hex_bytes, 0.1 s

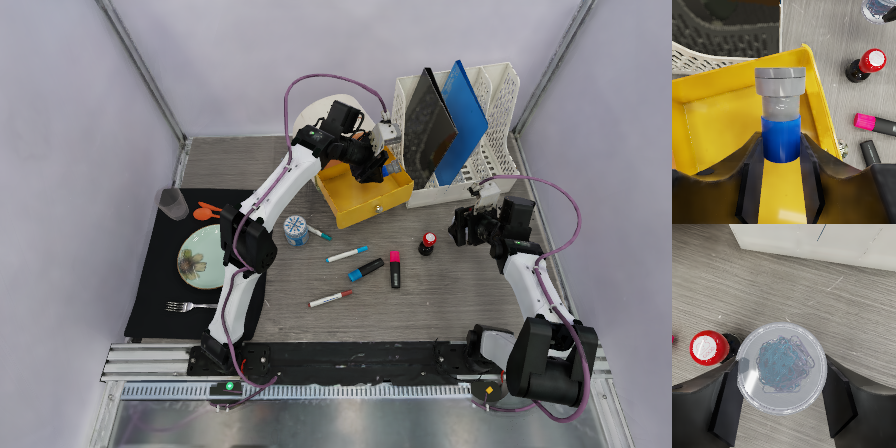R 304 851 476, -31 57 76, 94 5 35, 58. L 88 755 581, 79 59 15, 20 -2 -98, 27. Camera 963, -3 87 50, 100 3 0

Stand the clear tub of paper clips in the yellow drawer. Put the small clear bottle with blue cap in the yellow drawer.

800800800800800800CD87D17E484D81D840828FFF
